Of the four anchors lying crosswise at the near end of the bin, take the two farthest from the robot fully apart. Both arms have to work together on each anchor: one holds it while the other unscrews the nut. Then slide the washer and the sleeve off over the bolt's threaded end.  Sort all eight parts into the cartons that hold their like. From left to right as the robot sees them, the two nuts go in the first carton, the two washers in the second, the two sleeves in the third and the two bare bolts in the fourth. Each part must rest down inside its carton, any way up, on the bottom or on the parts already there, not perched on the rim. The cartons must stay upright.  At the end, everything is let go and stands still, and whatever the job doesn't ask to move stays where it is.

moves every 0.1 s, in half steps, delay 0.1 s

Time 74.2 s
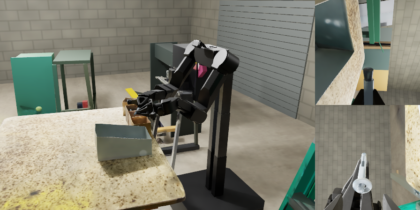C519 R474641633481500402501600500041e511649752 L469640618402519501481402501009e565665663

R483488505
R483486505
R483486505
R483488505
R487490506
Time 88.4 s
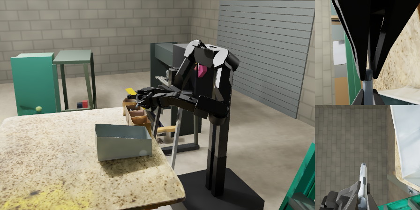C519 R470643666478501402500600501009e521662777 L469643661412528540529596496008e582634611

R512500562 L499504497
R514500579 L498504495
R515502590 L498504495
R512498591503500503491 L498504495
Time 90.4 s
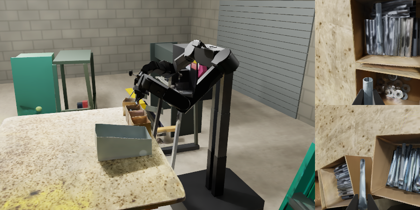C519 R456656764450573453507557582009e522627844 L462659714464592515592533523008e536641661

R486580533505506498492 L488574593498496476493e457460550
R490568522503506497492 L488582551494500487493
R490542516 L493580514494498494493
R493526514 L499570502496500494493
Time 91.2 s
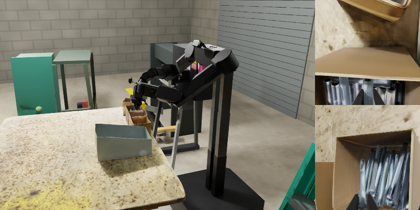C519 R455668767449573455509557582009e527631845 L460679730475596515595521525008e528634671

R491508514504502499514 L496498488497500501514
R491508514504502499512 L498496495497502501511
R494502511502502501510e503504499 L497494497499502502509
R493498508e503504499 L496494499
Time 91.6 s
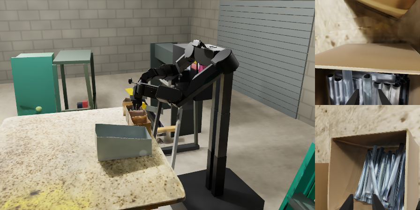C519 R454669768449574456510555583019e527631845 L459679729475596514594521526018e528634670

L497496497
hold
R502490501 L504484495
R504478501 L508470494
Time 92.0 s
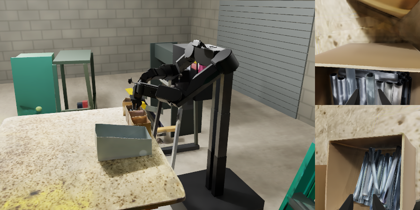C519 R454669769448574457510555583019e527631846 L459679728475596513594521526018e528633669

R509448505 L516434491
R512420508 L523402489e496476456
R514396515500498506500 L520388467504502506500e497462431
R511382523501498509500 L518390432495504509500
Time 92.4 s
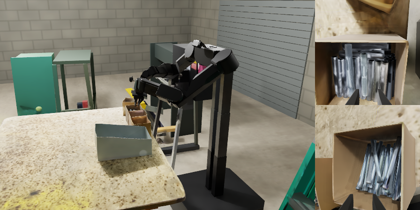C519 R458664770452576457513555582019e527629847 L463667724478596514595518526018e528631663

R508400513500496511500 L516414412
R507428509501498509500 L514436388495502507500e518428388
R503460503 L512454375e530436390
R499470502502498507500 L510458370
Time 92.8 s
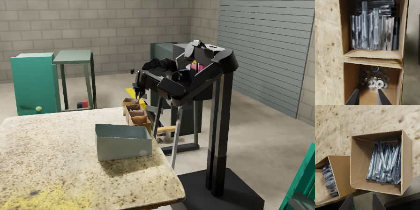C519 R460651772451575456512556582019e527623850 L466651705476596514594520526018e530619643

R496478505502498505500 L511462379
R496480505 L511462385e543440420
R496480505e501498503 L505466413e531434437
R496482505e502498501 L503474431495500502500
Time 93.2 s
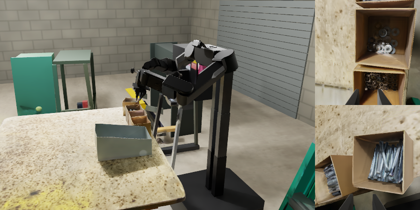C519 R460650772451575456511555583019e527622850 L468644681475596514594521527018e538609627

R496484501 L507494481
R501492498 L505506504e499492497
R499496502 L503506510e497494501
L501504503
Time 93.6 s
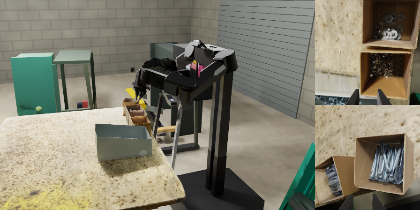C519 R459648772450575456510555583019e527622851 L468642675474596513594522525018e540603622

hold
hold
hold
hold
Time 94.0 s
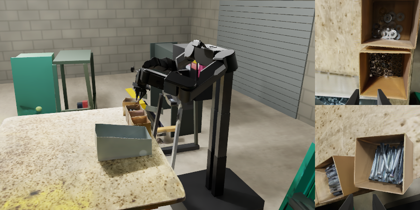C519 R459648773450575456510555583019e527622851 L469642676474596513594522525018e540603622

hold
hold
hold
hold
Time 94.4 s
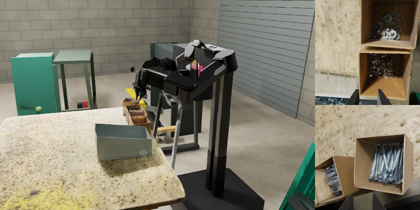C519 R459648773450575457510555583019e527622851 L469642676475596513594522525018e540603622

hold
hold
hold
hold
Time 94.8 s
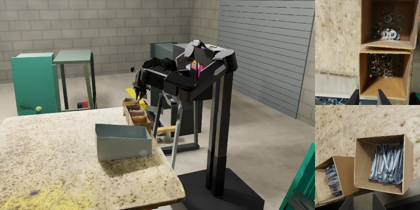C519 R459648773449575457510555583019e527622851 L469642676475596513594522525018e540603622

hold
hold
hold
hold
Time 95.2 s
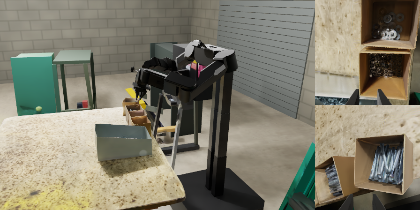C519 R459648773449575457510555583019e527622851 L469642676475596513594522525018e540603622

done
